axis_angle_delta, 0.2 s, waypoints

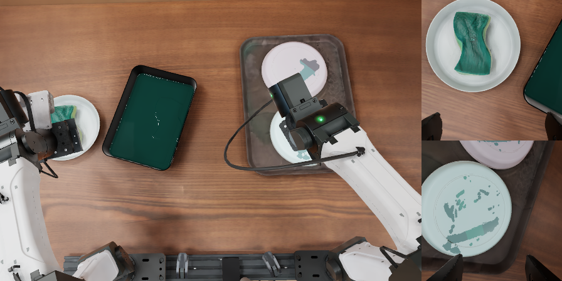R 306 -185 172, 43 -31 -85, 34 -82 46, 48. L 277 367 184, 41 9 -91, 21 -98 0, 79. Camera 32 28 920, 30 1 -95, -2 -100 -2

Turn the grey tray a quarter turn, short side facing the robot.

right position: 0.3 0.4 0.4; rotation: 0.79 -0.28 0.54 1.8; gripper: 4.8
left position: 0.0 0.0 0.0; rotation: -0.45 0.32 -0.83 0.5; gripper: 8.0
